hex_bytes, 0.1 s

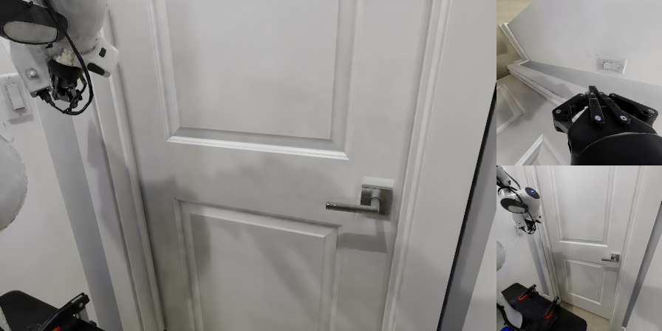R -442 135 777, -56 62 55, -49 -79 38, 0. Camera 657, -1 39 92, 100 3 0

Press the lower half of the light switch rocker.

82A84F8837AF7F3830FFE
